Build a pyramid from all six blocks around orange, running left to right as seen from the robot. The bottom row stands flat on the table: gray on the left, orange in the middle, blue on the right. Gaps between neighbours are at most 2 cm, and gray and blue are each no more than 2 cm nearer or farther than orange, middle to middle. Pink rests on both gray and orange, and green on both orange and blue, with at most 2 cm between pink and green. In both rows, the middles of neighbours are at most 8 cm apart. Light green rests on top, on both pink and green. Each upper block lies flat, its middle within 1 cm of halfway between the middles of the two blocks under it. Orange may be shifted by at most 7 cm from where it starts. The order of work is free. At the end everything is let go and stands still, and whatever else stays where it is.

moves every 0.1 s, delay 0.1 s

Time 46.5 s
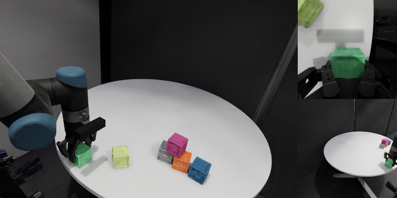C527 R449623372500600500442500418048

R500499500500500500460
R500499500500500500460
R500499500500500500460
hold
hold
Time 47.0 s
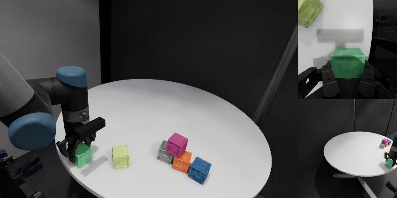C527 R449623372500600500443500418047

R501497500
R501495500
R507482500
R514471500
R532456499
R545451499
R558447498
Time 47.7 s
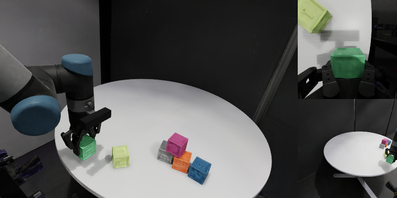C527 R456611372500600500443500418047

R562447498
R565453497
R565458498
R565474497
R565485497
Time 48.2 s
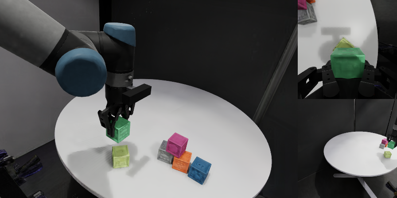C527 R481592371500600500443500418047

R565497497
R565499497
R565502497
R565502497
R565502497
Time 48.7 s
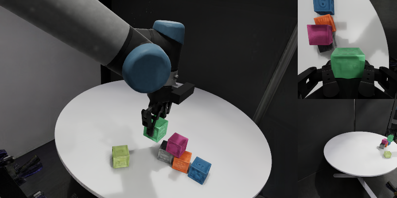C527 R513587371500600500443500418047

R564502497
R560502496
R556503497
R541509497
R528514498
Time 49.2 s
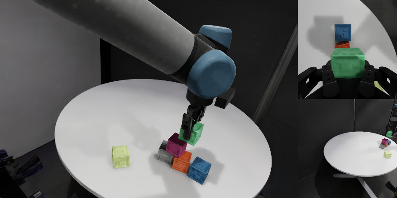C527 R540587370500600500443500418047

R512517498
R506515499
R501510499
R500506499
R500503499
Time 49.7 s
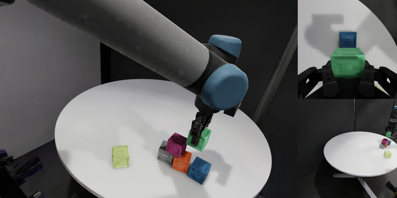C527 R545592370500600500443500418047

R500503499
R500503499
R500502499
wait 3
R500506499
R501512499
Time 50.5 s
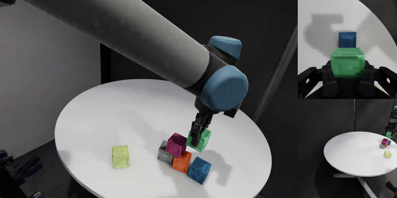C527 R545593370500600500442500418047

R501523499
R501528499
R500531499
R500529500
R500523500
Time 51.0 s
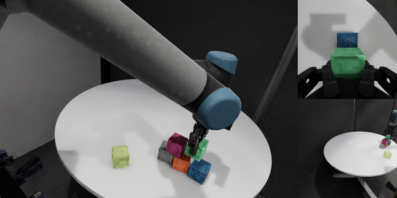C527 R545603370500600500442500418047

R500518500
R499510500
R499506500
hold
hold
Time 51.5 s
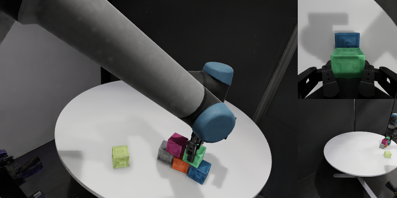C527 R545609369500600500442500418047

hold
hold
R500500500500500500538
R500499500500500500538
R500499500500500500538
R500498500500500500530
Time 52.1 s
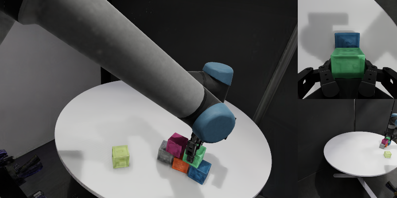C527 R545610369500600500442500418061

R500495500500500500518
R500491500500500500507
R501476500
R501463501
R494456501501503499500
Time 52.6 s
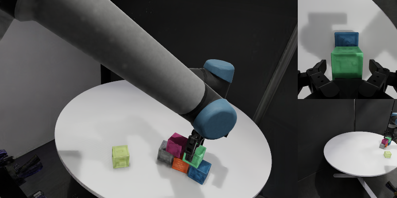C527 R545608369499600499442499418085

R486457502501505499500
R466470503500511499500
R452482504500515500500
R437493505500520500500
R434494506500521500500
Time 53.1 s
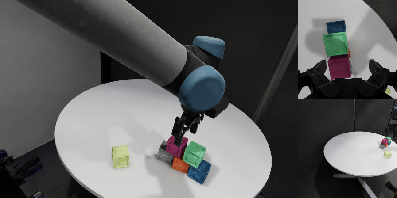C527 R532593370499600500431499428085

R431496507500522499500
R432497507500522499500
R432502506500522499500
R432506506500522499500
R440519505500519499500
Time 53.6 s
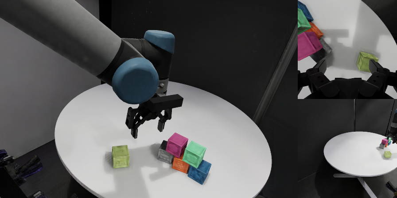C527 R501594372499600499411499455085

R448527505501517499500
R467525504501510500500
R480516503501506500500
R495505502
R497502502
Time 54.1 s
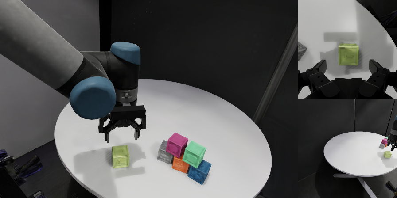C527 R484603373500600500404500473085

R500499502
R500499502
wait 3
R500506501500501500500
R500513501500502500500
R499526501500503500500
R499533501500503500500
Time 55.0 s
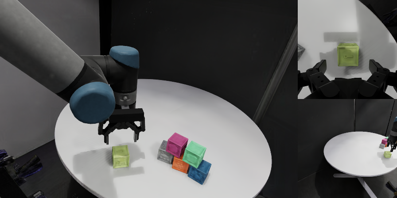C527 R484607373500600500403500475085

R498537500
R499535500
R499528499
R499522500
R499512499499500500460
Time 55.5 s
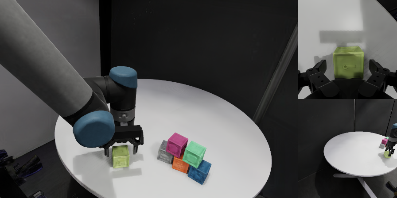C527 R484620374500600500403500477085

R499508499499500500460
R499503499500500500460
R499501500500500500460
R499499500500500500460
R499499499500500500460
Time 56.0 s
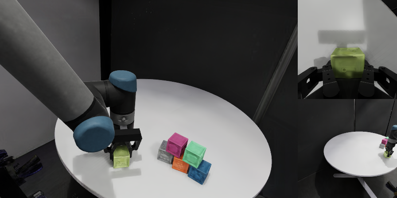C527 R484623374500600500403500477045

R499499499500500500460
R499500499500500500460
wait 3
R500497500
R500495500
R501484500
R503474500
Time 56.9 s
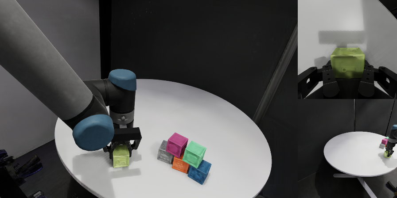C527 R483622373500600500403500477045

R513460500500496500490
R522454500500492500490
R539449500500485500490
R548449500500482500490
R559451500500479500490
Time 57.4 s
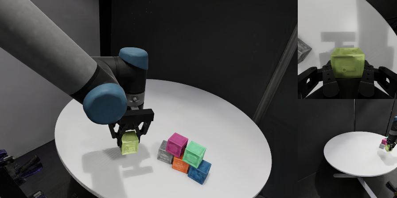C527 R490606374500600500405499469045

R560454500500478500490
R562466500500477500490
R562477500500477500490
R561491500500477500490
R560497499500478500490
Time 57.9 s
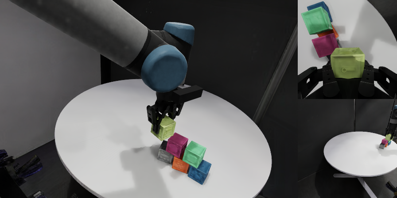C527 R516588374500600500421500438045

R550501499500481500490
R542501499500485500490
R525501499500491500490
R515501499500495500490
R505501499
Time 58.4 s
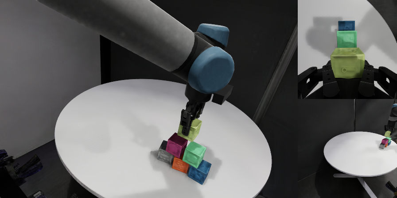C527 R538587374500600500442500419045

R503501499
R501502499
R501502499
hold
hold
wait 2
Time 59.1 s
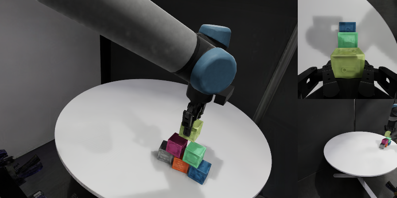C527 R539587374500600500442500418045

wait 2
R500504500
R500509500
R500516499
R500519499
R500519499
R499516500
R499511500
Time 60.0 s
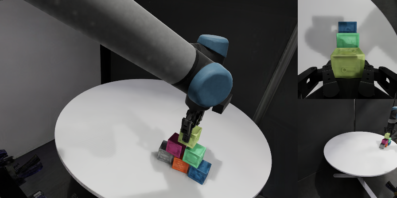C527 R539594374500600500442500418045

R499506500
R499503500
hold
hold
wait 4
R500500500500500500540
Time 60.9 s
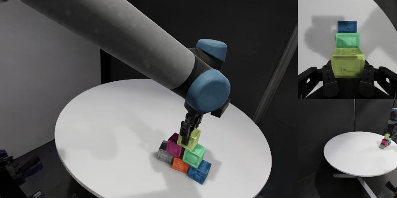C527 R539596374500600500442500418045

R500499500500500500540
R500498500500500500540
R500498500500500500531
R500494500500500500520
R500489500500500500509
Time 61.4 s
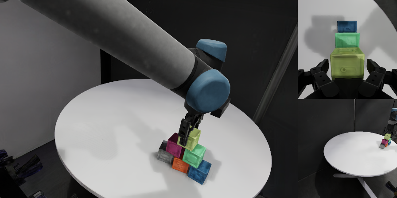C527 R539596374500600500442500418080

R501471500
R501456501
R502445501
R501444501
R501458500
